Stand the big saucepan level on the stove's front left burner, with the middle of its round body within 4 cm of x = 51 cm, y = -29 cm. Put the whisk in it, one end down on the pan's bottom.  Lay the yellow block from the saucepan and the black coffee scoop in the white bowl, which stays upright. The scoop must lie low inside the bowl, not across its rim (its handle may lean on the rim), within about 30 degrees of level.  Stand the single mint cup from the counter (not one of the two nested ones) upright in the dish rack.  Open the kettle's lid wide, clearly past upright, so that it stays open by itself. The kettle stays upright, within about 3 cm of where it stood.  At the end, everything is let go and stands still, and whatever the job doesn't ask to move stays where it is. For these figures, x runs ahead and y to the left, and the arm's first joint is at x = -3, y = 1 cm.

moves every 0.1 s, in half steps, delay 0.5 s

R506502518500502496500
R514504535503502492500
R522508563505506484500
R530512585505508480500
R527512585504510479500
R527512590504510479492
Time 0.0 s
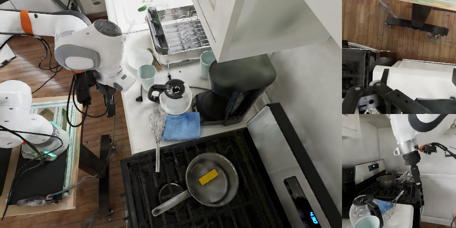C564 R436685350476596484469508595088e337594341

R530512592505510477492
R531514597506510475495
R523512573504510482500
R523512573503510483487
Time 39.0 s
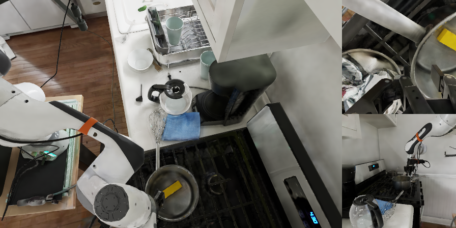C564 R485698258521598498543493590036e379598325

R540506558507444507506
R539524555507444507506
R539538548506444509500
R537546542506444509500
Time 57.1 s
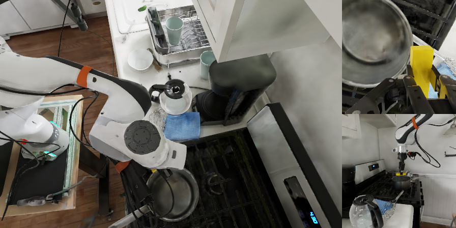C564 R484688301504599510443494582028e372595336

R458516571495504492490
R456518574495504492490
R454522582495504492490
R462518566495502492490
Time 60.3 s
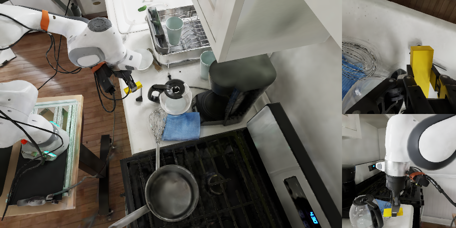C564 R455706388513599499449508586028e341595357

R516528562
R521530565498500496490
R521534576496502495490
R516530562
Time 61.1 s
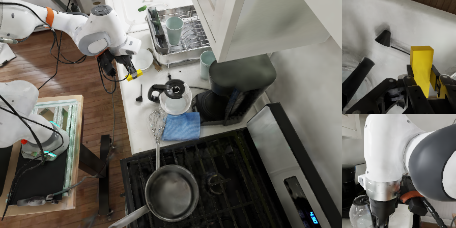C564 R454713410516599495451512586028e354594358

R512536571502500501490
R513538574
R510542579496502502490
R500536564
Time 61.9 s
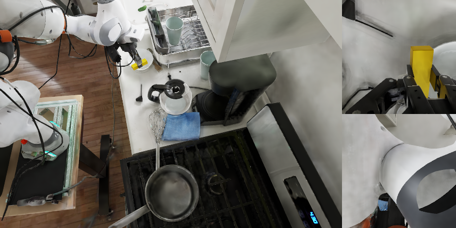C564 R459718431520598494453515587028e380598353

R497542517494496499490
R496540507494496499490
R494536501494496499490
R496532500494496499490
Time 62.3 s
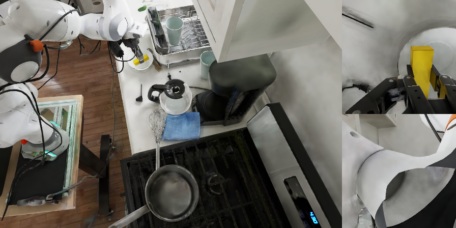C564 R460722439518598494454514588028e392602353

R494532501495496497490
R493532500495496497490
R493532500495496497490
R492526502495494497490
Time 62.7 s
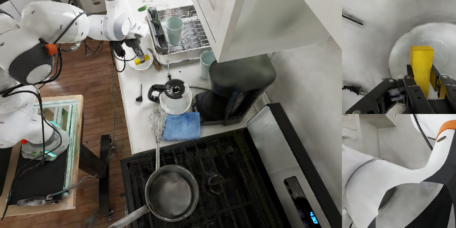C564 R461726442518598494454514588028e397605354

R493520503495494497490
R493516503496494495490
R493514503496496495514
R494512501496496495513
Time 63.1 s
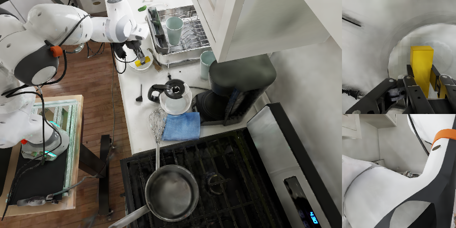C564 R461729441517598493455514588028e399606354

R493512500498496496513
R493510500497496498505
R496508500
R497506498
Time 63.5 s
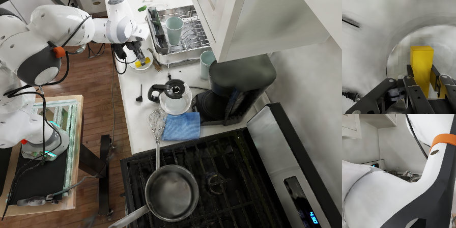C564 R461730441517598493455514588027e400607355

R498504499
R499502497
hold
hold
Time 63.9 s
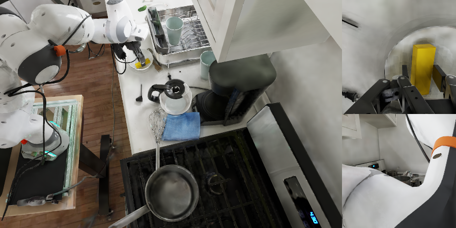C564 R460731442519598492453516587040e399607356

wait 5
R496482502
R493466503
R490456496502498501500
R489448491502496501500
R488444459501488503500
R485444429498482503500
R484446408498476503500
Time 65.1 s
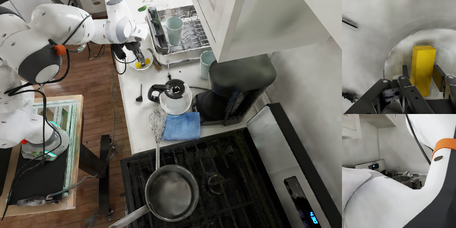C564 R460731442519598491453517587040e399607356

R484448393499474502500
R483450388497474501500
R483464410495480497500
R483464410493480496500
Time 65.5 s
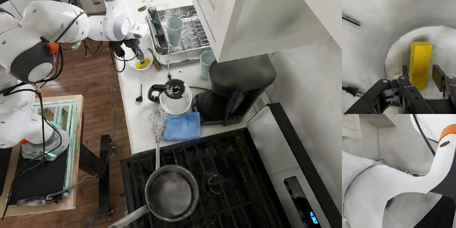C564 R459725441518598494451514586040e393603355

R481464410493478496500
R484460401495474497500
R493466416496480495500
R491464416496480495500
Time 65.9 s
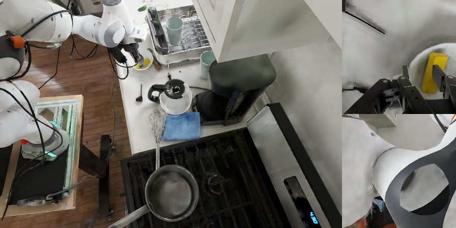C564 R458719428514599498442510581040e378597353

R484464419498478499500
R479464412499474502500
R481470429499478502500
R477470427498478503500
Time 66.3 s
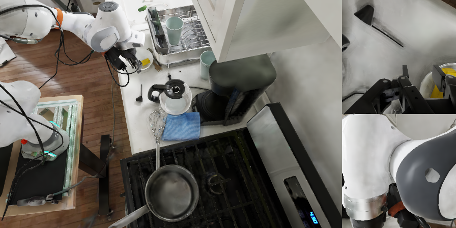C564 R457715416514599498434510575040e363594357

R471470425499476506500
R470468415497474508500
R473474434499480506500
R477478431500478507500
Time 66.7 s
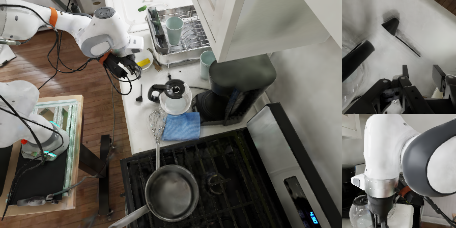C564 R457711404515599500428511569040e352594357

R481482429500476507500
R484482417501474510500
R484486438502478508500
R491490438502478508500
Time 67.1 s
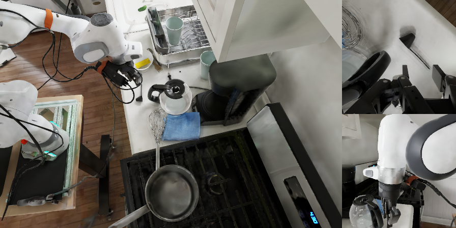C564 R457707392514599500422511561040e345594356

R499494438502476508500
R504496425501472510500
R502498440499478509500
R511502436499476509495
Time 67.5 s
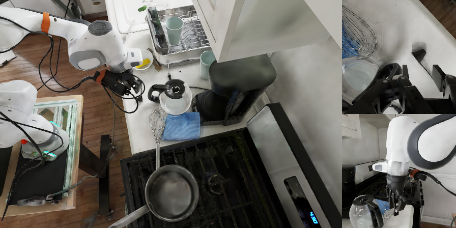C564 R457705380513599500417511554040e342594354

R519506432498474511495
R529508419498472511500
R527506434499478509500
R533504436501478510500
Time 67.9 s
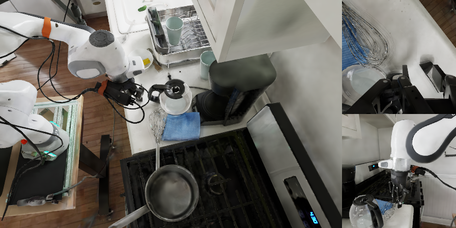C564 R458704370511599502412509546040e342594352

R538504434498476511500
R545504424498472511500
R538504439499478509500
R539506437500476512500
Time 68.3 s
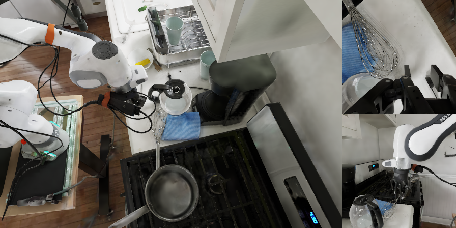C564 R461705359509600502408508537034e345593350

R544508433500474512500
R548506424500472512500
R540506440501478510500
R541506438501478510500
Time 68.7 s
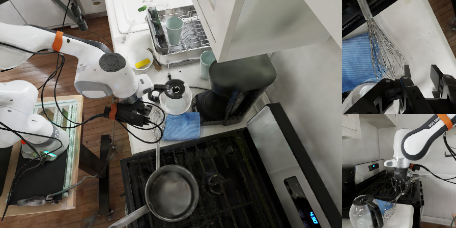C564 R466706349508600501404507529034e351592347

R540506443501476510500
R540504443498476511500
R538504446499478509500
R530504460499484509500
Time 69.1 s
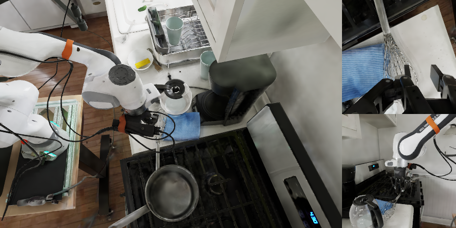C564 R472707338506600501402506519034e359592345

R526502466502486508500
R520500472502486508500
R519498474502486508500
R516498477500488507500
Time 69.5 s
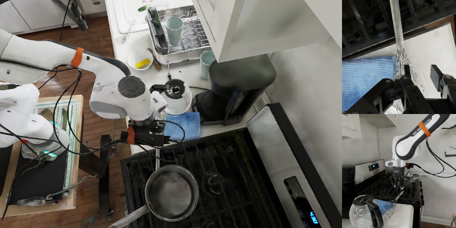C564 R477709330504600500401504511034e365593342

R515498479500488507500
R514498481500488507500
R513498480500488507500
R512498481500490507500
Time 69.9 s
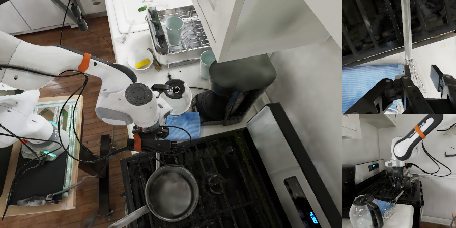C564 R479710326503600500400503507034e370594340

R508498486503492507500
R506496490503492507500
R504496493503494507500
R502494497503494507500
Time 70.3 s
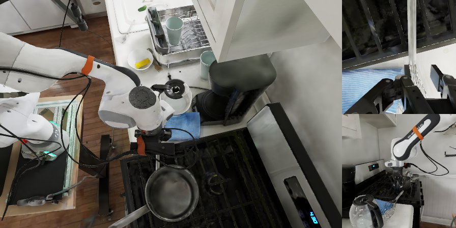C564 R481710323503600499400503504034e372594339

R501494498503494507500
R501494498501494506500
R504496498502496504500
R504498500
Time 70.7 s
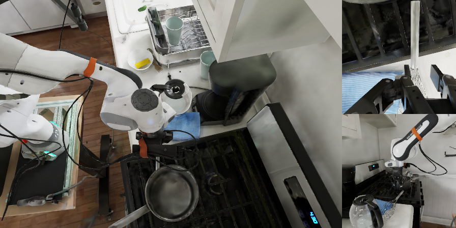C564 R482710322502600499400502503034e373594339

hold
R502500504
R500500504
R499500506
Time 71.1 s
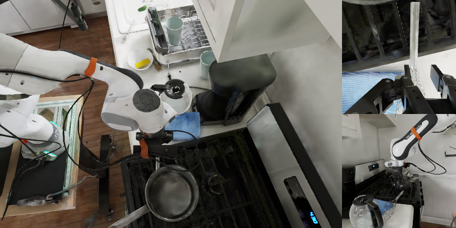C564 R482710321500600500400500501034e374595339

R499500506
R498500503
hold
hold
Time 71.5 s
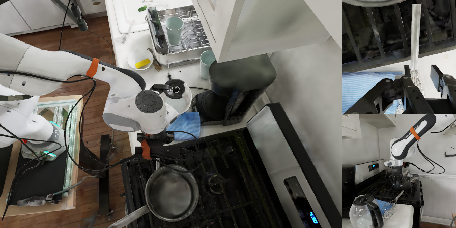C564 R483710321500600500400500500034e375595338

hold
hold
hold
R497516501
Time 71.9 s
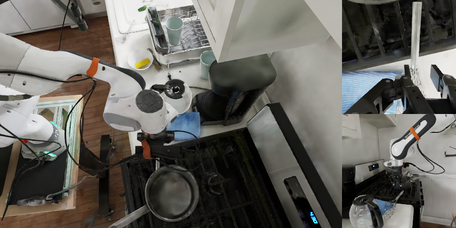C564 R483710321500600500400500500034e375595338

R497534501
R497562501
R503586499499498497500
R506590499
R507584497
R507566497
R508552495
R508532495
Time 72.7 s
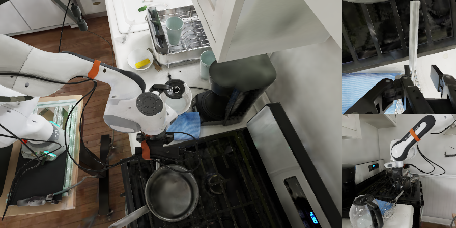C564 R481715321498600501400498501034e377596338

R509518494496498495500
R507510493496498495465
R507506493496498495465
R506504494495498497469
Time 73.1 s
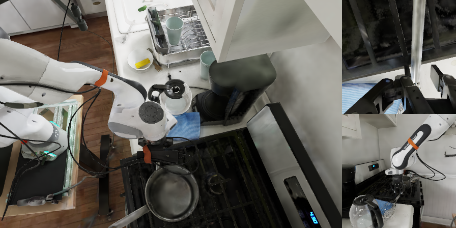C564 R481726322498600502400498500034e382597336

R506506494495498497479
R504506493495498497484
R502506497497500498485
R499506497498500499485
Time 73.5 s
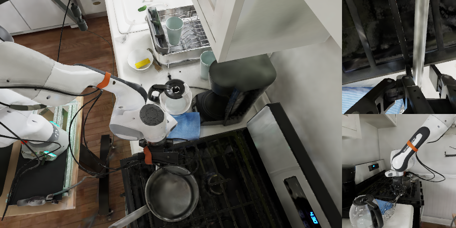C564 R481728322498600502400498500021e384598336

R498506499
R497506501
R496506500
R496506500
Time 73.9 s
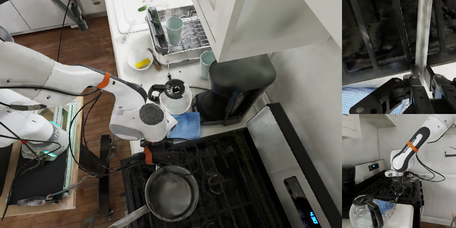C564 R483728321500600501400500499015e384598336

R496492500
R496476500
R496452500
R496428500
R494420501
R492420502
R493438503
R492458505
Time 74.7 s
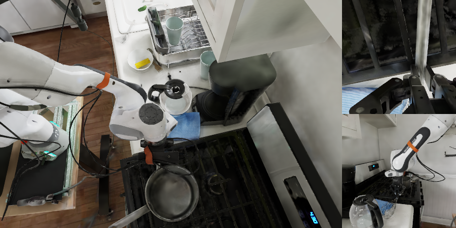C564 R483727321500600500400500499015e383598336

R494472506
R494478506
R494478506
R495478504
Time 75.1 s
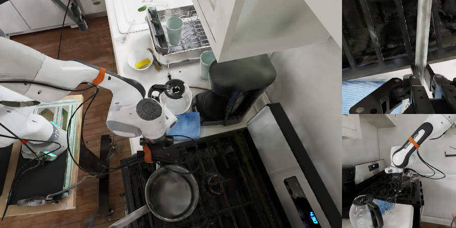C564 R483719321502600499400502499015e379596337

R497480505
R500484504
R500490504
R500498504
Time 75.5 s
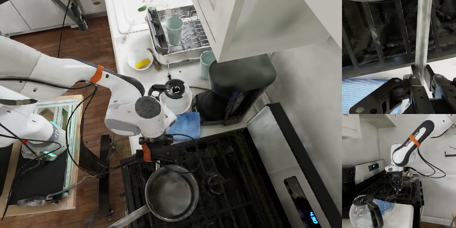C564 R483718321501600499400501499015e378596337

R500502504
R499504502
hold
hold
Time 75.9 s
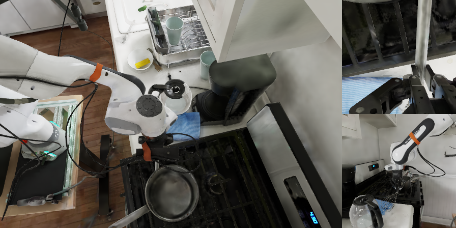C564 R482716321500600500400500499015e377596338

hold
hold
hold
hold
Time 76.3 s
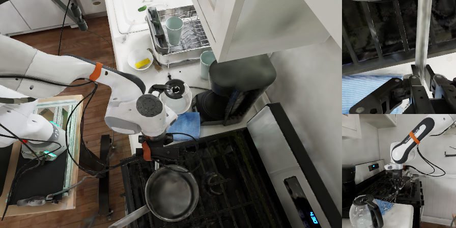C564 R482715321500600500400500500015e377596338

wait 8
R488488504
R471478508
R449452510
R427428511
R426404498496500500490
R430392487491500499490
R452382460489500498490
R468380438487500499490
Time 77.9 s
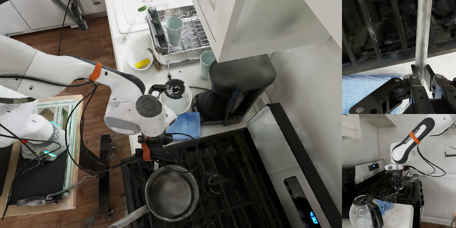C564 R481715322499600501400499499015e374595339

R487382407483500501490
R504382387482500503490
R520388373482500503490
R530396365481502504490
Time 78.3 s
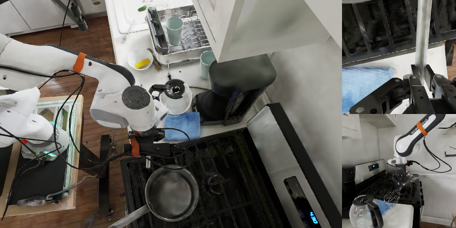C564 R473702321500600500400500499015e364593341

R533414375482502506490
R538432387484502507490
R539446395487500506490
R534462420489500507490
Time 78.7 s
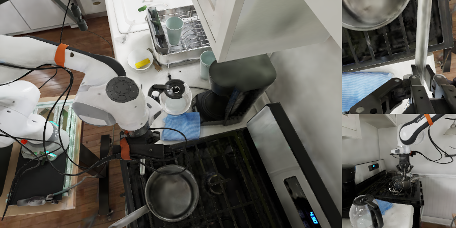C564 R472685308502600493400502499015e358592342

R534466420489502507490
R535466413489502507490
R539460404487502506490
R532466419490502505490
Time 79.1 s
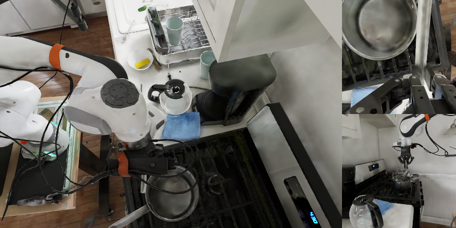C564 R476673293503599487400503499015e361593340

R535472413490502505490
R539478411490502505490
R543478400487502506490
R534484420490502505490
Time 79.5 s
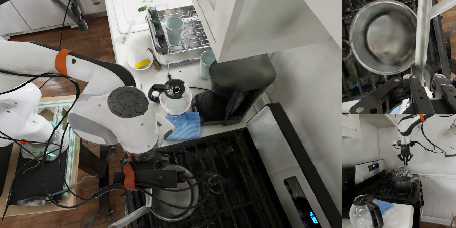C564 R481669283502599484400502499015e367593337

R536496419490502505490
R538508416490502505490
R534508422490502505490
R537526422488502504490
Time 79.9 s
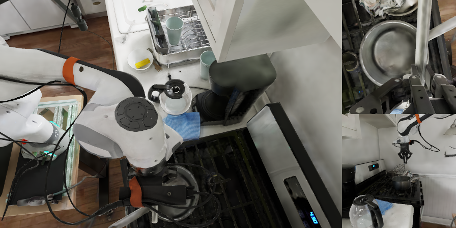C564 R486666272502598480400502499015e374595333

R539542423486502503490
R535540432487500502490
R533556440487500499490
R528564447487500499490
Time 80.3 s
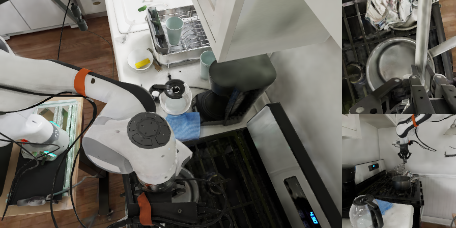C564 R490668263501597478400501499015e380597330

R523576451487502499490
R516558463489502498490
R510562469488504497490
R506558475488506497490
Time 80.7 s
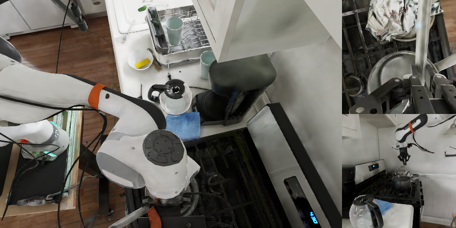C564 R494676256499597474400499499015e387600327

R503560480488506497490
R503552488489506498490
R501548494492506497490
R503540495493504496490
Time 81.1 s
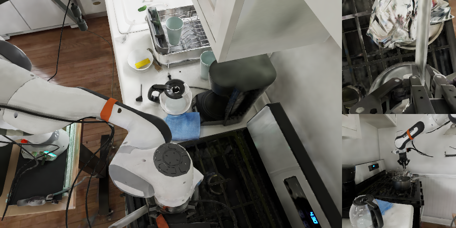C564 R497686251499596471400498497015e391603325

R503532495493504496490
R503522495493504496490
R504518493493506496490
R504516493493506496490
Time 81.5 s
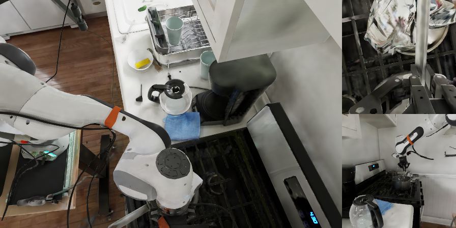C564 R496694250499595468400498498015e393604324

R504516493493506496490
R504518493495504497490
R504518493495504497490
R504514493495504497490
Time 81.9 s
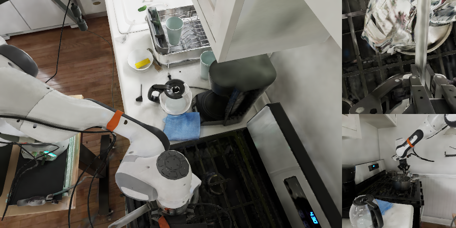C564 R496699250499595468400498497015e394605323

R504510493495504497490
R504504493493504496490
R505502492493504496519
R504500493493506496519
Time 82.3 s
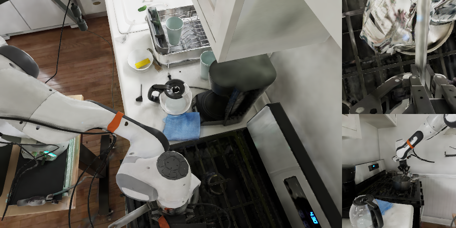C564 R496701250499595468400498498015e394605323

R504500493495506497518
R503502495497504498509
hold
hold
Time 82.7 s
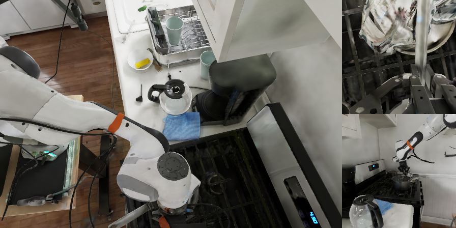C564 R496703250499595468400498497015e395605323

hold
hold
hold
hold
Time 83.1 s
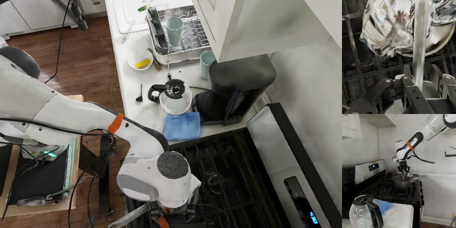C564 R497702249500594465400499499034e395605323

hold
hold
hold
hold
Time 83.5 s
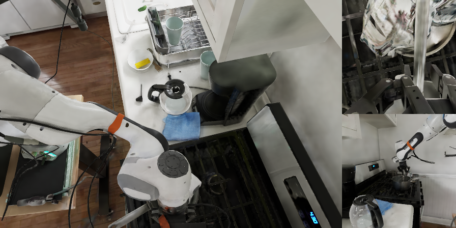C564 R497703249500594465400500500034e395605323

hold
hold
R500482507
R502464513
R499440528
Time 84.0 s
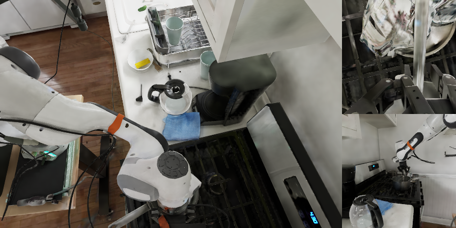C564 R497703249500594465400500500034e395605323

R492420542
R479418564
R468424581
R464440581
R454458589502502504500
R446472594
